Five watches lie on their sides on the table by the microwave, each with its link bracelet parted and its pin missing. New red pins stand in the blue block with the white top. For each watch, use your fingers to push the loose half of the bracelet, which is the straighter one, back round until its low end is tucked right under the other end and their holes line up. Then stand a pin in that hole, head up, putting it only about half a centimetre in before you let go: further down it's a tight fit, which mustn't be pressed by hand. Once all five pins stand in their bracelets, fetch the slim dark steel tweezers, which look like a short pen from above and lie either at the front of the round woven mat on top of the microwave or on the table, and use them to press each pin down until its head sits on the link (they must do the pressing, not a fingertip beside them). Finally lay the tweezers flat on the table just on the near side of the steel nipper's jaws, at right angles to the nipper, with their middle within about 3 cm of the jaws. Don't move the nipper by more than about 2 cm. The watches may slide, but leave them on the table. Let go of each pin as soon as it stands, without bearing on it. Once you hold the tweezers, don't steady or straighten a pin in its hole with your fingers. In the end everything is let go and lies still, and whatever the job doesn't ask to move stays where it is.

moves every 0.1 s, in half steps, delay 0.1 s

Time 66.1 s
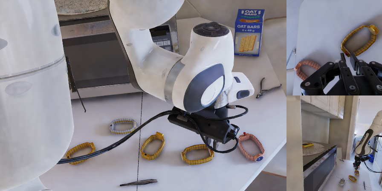C541 R521666380500600500417500556018e478508328

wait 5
R500490500
R500482500
R498468499
R499456497
R466458504499494502500
R430464509497488501500
R377474520496482502500
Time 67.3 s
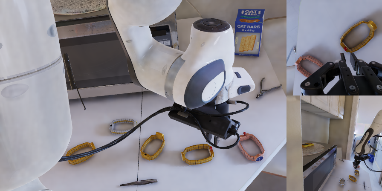C541 R521663382501600502417500555018e477507327

R337480527496480502500
R315484532496480502500
R312484533497480501500
R317484531497482498500
R323484530497482498500
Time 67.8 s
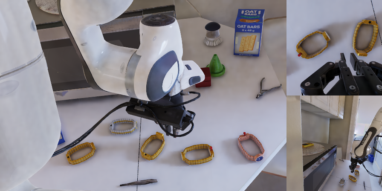C541 R489662393499600501409499541018e466505327

R326484532498482499500
R330484535498482499500
R332484539497482498500
R334486542498482496500
R333492544495482497500
